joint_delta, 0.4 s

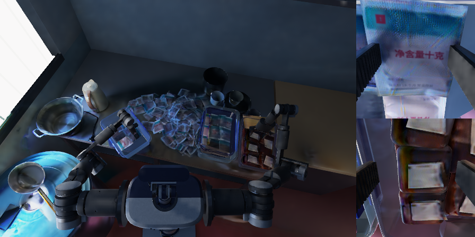R joints -57 42 97 -93 46 129 13, 466 -594 194, 1 0 -100, -28 -96 0, 74. L joints -125 -80 139 -83 -33 95 4, 558 262 29, 6 -8 -100, -78 -62 0, 63. Camera -128 -27 1410, 51 -3 -86, -1 -100 2

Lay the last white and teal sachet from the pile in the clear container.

L505500501505504492502511
